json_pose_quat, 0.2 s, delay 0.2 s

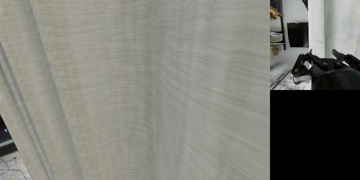R 505 -364 717, 98 6 -19, -6 100 1, 88. Camera 404 704 728, -42 -83 -38, -89 45 0
{"arm": {"position": [0.505, -0.364, 0.717], "rotation": [0.634, -0.019, 0.773, 0.023], "gripper": 0.088}}

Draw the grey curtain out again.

{"arm": {"position": [0.491, -0.355, 0.717], "rotation": [0.627, -0.029, 0.778, 0.027]}}
